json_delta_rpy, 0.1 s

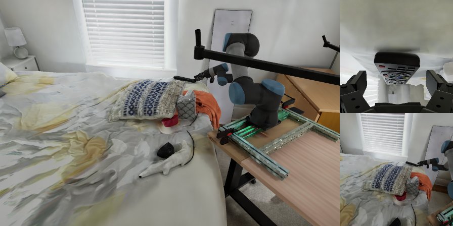R 806 -137 49, 67 57 -47, -64 76 0, 70. Camera -539 966 800, 71 -45 -54, -53 -85 0

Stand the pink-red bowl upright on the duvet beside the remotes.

{"arm": {"position": {"x": -7.8, "y": 8.2, "z": 22.5}, "rotation": {"roll": -3.7, "pitch": 4.8, "yaw": -1.1}}}
